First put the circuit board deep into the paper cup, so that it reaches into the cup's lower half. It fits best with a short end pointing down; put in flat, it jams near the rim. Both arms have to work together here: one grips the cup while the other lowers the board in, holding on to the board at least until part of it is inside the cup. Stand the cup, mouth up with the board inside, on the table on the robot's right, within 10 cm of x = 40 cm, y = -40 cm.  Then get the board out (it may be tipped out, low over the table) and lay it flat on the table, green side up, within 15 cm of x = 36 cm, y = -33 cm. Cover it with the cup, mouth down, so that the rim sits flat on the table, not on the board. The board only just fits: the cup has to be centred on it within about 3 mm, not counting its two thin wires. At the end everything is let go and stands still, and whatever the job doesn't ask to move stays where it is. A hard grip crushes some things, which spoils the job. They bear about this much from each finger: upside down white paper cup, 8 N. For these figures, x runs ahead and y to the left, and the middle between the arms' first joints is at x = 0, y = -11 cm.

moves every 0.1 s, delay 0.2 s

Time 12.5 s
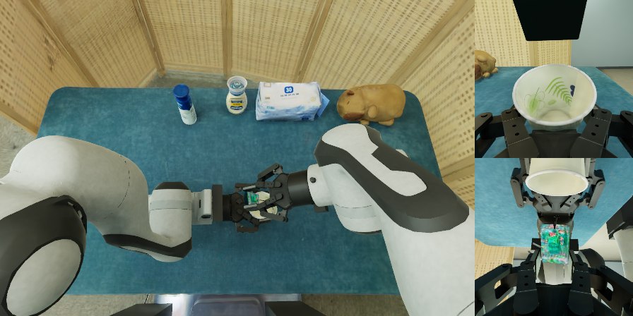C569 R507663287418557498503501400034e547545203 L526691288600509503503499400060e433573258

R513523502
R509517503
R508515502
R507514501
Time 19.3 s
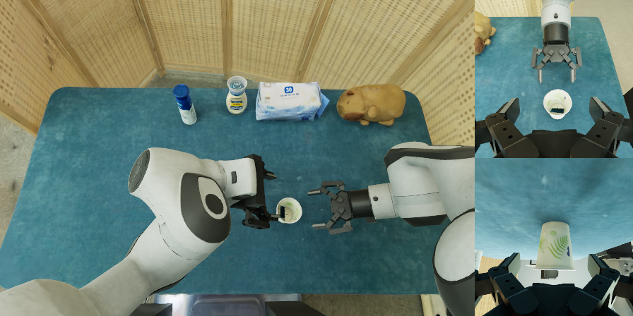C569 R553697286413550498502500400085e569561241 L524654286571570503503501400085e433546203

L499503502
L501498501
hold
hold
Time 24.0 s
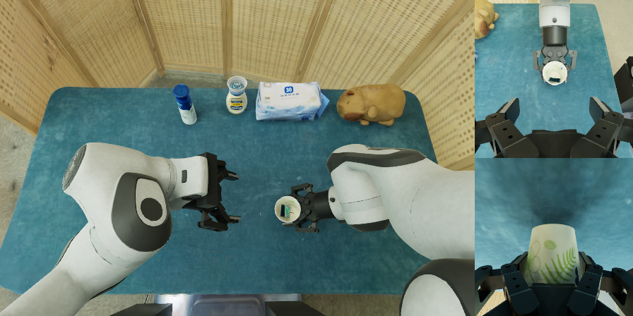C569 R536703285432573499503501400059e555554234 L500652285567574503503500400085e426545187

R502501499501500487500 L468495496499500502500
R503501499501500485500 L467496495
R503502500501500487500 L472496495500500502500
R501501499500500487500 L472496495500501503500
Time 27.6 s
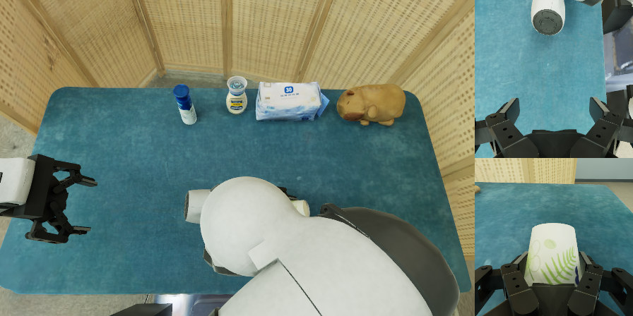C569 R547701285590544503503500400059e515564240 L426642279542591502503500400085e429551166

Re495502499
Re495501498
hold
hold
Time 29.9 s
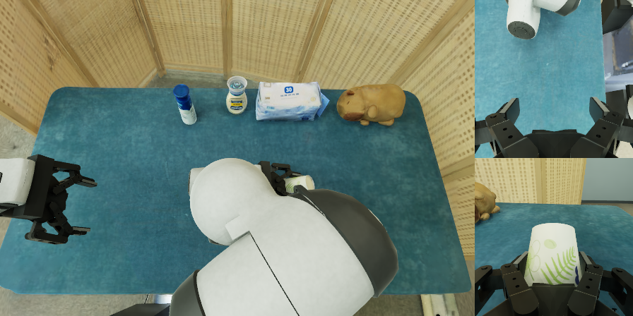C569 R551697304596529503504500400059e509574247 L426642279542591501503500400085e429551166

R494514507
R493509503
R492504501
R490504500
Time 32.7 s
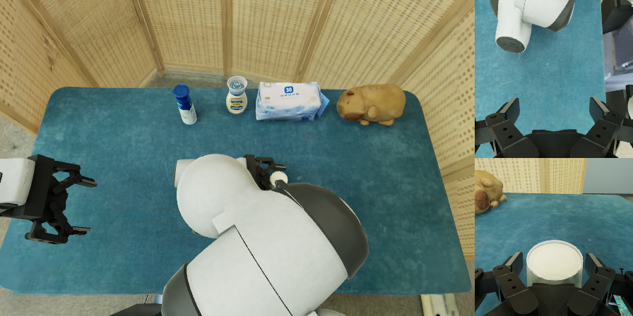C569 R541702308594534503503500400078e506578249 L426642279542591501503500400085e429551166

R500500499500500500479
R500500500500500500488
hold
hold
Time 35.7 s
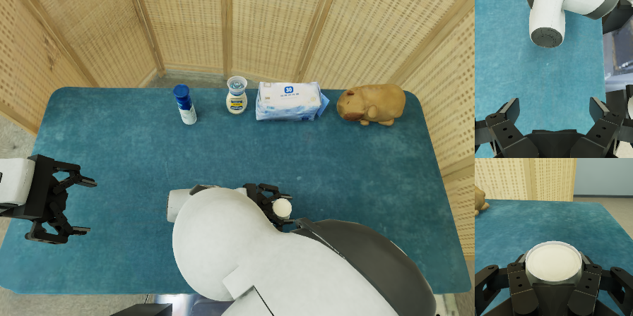C569 R540692285594534503504499400054e511564236 L426642279542591501503500400085e429551166

hold
R500506500
R501513500
R502512500
R501511501
R499508502
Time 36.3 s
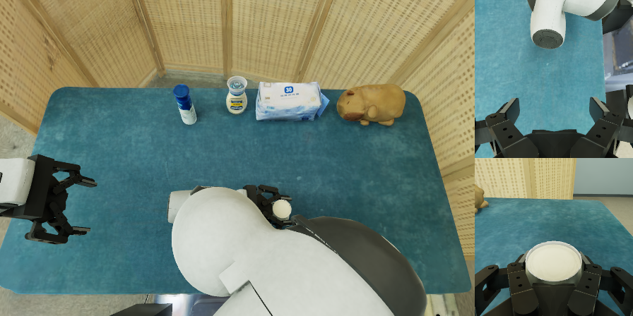C569 R540694285594534503503500400054e510565237 L426642279542591501503500400085e429551166

R500507501
R501507501
R500506502
R500508502
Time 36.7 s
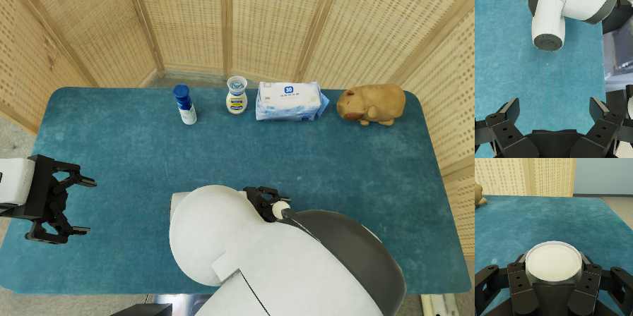C569 R540698285594534503503500400054e508568239 L426642279542591501503500400085e429551166

R500509501
R500508501
R500504501
R500502501
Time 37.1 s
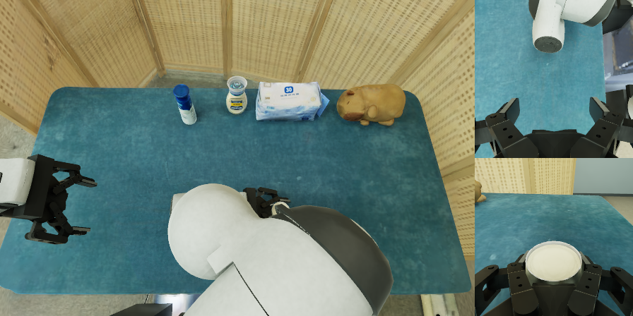C569 R540701285594534503503500400054e507570241 L426642279542591501503500400085e429551166

hold
hold
R500501501500500500531
R499501501500500500531
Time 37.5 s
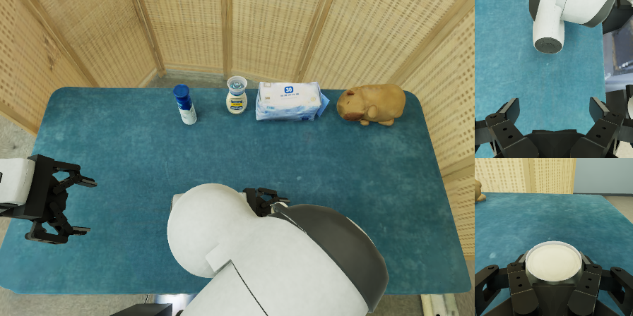C569 R540701285594534503503500400054e507570241 L426642279542591501503500400085e429551166

R499500501500500500528
R500500501500500500520
R486489500500500501512
R472479499
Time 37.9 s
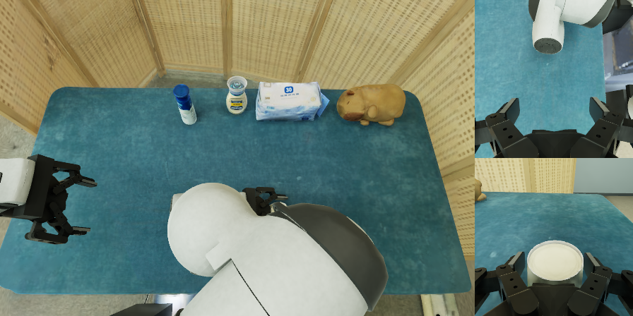C569 R540701285594534503503500400078e507570241 L426642279542591501503500400085e429551166

R470464497499500504500
R481459496499500506500
R491458497499501508500
R491459498499501508500
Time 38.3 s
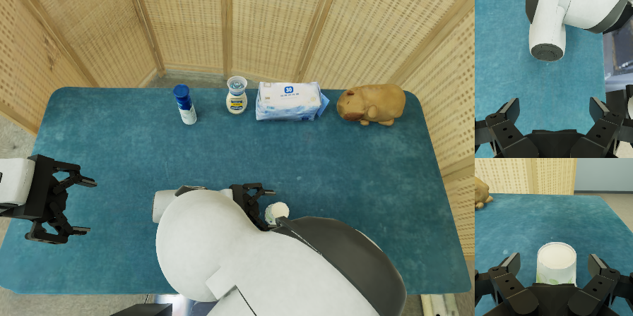C569 R530692285592538504504500400085e509565235 L426642279542591501503500400085e429551166

R487460497499500507500
R488460496499500507500
R494476496499500504500
R499493498
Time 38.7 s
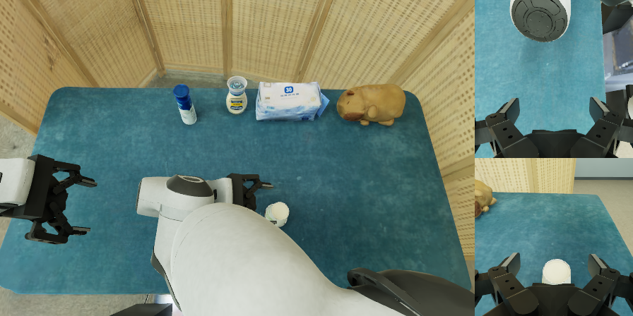C569 R525674285588548503503500400085e520554225 L426642279542591501503500400085e429551166

R501506498
R499504500
R498498500
hold
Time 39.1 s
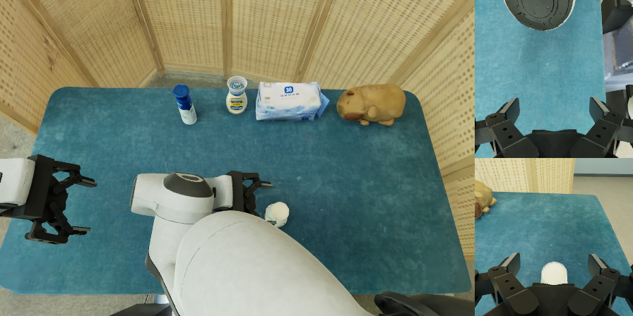C569 R525671285587550503503500400085e524552222 L426642279542591501503500400085e429551166

hold
hold
hold
hold
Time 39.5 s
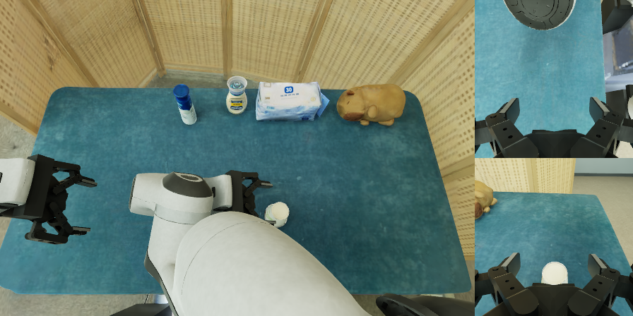C569 R524670285587550503504500400085e524552221 L426642279542591501503500400085e429551166

hold
hold
hold
hold
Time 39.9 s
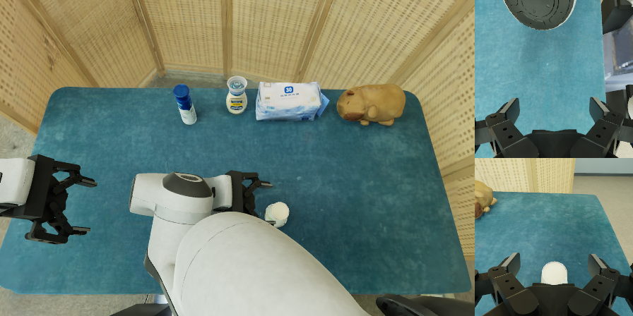C569 R524670285587550503503500400085e524552221 L426642279542591501503500400085e429551166

hold
hold
hold
hold
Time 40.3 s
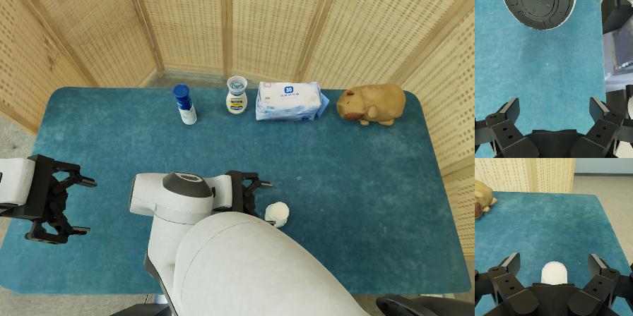C569 R524670285587550503503500400085e524552221 L426642279542591501503500400085e429551166

hold
hold
hold
hold
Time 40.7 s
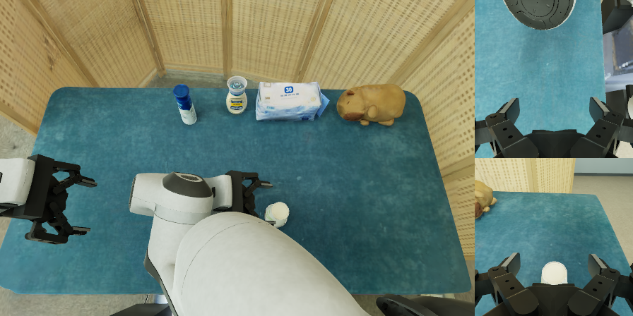C569 R524670285586550503503500400085e524552221 L426642279542591501503500400085e429551166

done
